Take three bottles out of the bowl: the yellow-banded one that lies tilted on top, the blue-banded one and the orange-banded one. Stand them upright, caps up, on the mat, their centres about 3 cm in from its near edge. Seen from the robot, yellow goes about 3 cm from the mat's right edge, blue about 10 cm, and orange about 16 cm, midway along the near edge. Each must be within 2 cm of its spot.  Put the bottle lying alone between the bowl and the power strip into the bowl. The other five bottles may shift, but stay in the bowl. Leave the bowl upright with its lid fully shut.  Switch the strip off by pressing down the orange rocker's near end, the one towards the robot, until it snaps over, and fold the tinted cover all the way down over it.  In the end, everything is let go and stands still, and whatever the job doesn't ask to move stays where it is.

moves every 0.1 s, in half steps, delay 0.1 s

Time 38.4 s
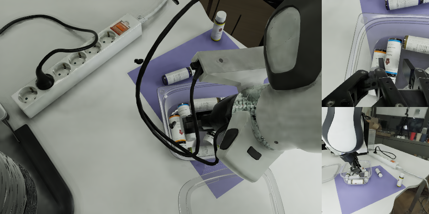C562 R514632312458584535589532532034e589487346

hold
R500508500
R500514500
R500520500
R498524498
R496528498
R496534498
R496534498
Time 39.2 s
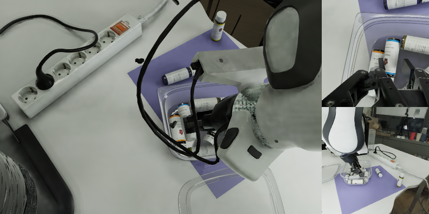C562 R515634312458584535589531532034e589487346

R496534496502500498500
R496526496502498494500
R500524496505496492500
R502522498507494488500
R506520498509494485500
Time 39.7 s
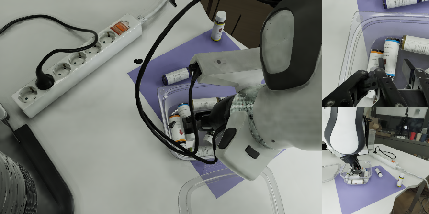C562 R515635312459584535590530533034e588487346

R508516499509494483500
R506510500509494483500
R506506500511494483500
R508502501511496483500
R508502501509498487500
